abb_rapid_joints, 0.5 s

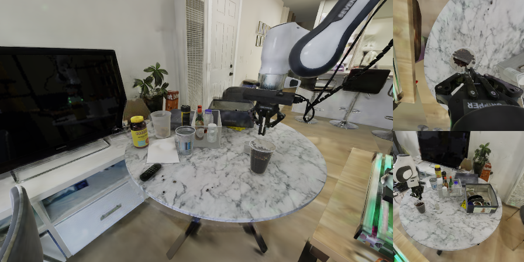R joints 53 -2 -39 -154 -7 152 98, 396 102 173, -2 -3 -100, 98 21 -3, 11. Camera 158 645 442, 68 -58 -45, -65 -76 0
MoveAbsJ [53.3,-2.0,-39.0,-153.6,-7.1,152.5,97.7], vmax, fine, tool0;
g_MoveTo 11.1;

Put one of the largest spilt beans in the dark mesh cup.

MoveAbsJ [54.0,1.2,-39.8,-159.0,0.9,162.0,92.8], vmax, fine, tool0;
g_MoveTo 0.0;
